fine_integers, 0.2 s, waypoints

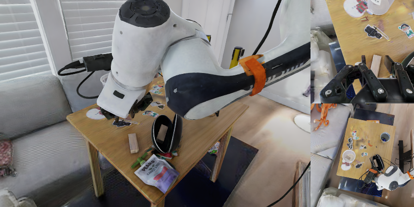R 657 280 115, 44 -24 -86, -49 -87 -1, 46. Camera 335 586 436, 48 -70 -53, -82 -57 1
65683,28010,11461,28259,-7367,7663,4565

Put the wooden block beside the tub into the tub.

60553,29571,6932,27635,-7819,8212,4523
